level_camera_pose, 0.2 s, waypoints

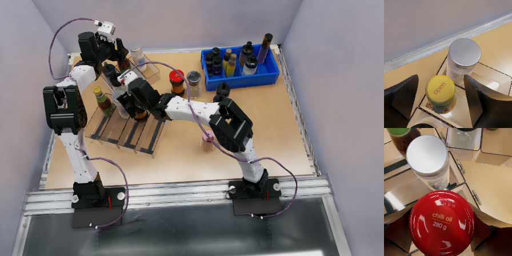R -238 811 533, -64 53 56, 66 0 75, 66. L -327 781 803, 37 28 88, 92 -1 -39, 65. Camera 955, 0 89 46, 100 0 0
R441703383436553556566500575066 L418695451537528588592499461065

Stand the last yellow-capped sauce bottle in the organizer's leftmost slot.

R440705383436552556566500575049 L418695451537529588592499461023
